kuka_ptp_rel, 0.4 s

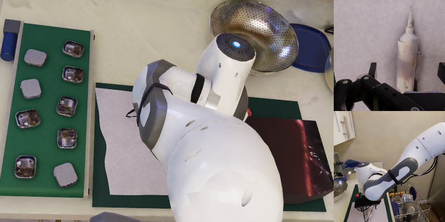R joints 51 23 9 -108 -6 132 68, 552 -321 43, 1 -1 -100, 100 -5 1, 87. Camera 145 -9 859, 49 -30 -82, -16 -96 25

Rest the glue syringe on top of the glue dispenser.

PTP_REL {A1 -0.38, A2 0.11, A3 0.38, A4 -0.02, A5 -0.21, A6 0.06, A7 0.10}
GRIP(87.6)
